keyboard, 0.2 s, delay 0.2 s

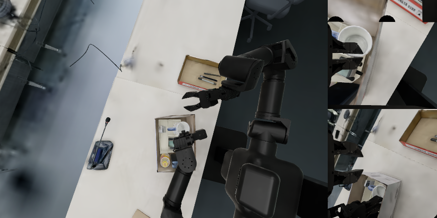R 121 727 124, -55 84 2, 23 17 -96, 41. L 140 922 -62, 10 99 11, 28 8 -96, 11. Camera 1056, 1 99 12, 100 -1 0

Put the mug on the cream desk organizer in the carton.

L> z15
